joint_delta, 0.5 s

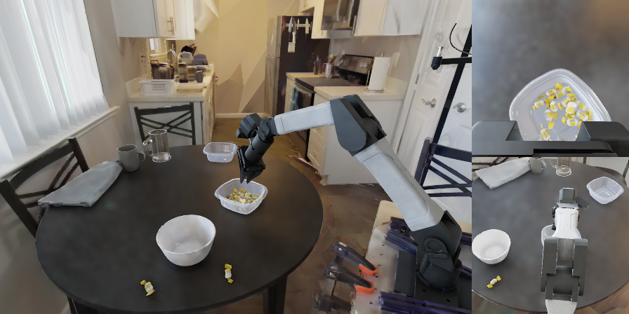R joints -13 138 116 -34 1 25, 559 -107 111, 54 -13 -83, -55 -80 -23, 23. Camera 134 573 560, 52 -75 -41, -83 -56 0

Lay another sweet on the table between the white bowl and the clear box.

R530641675375588631499
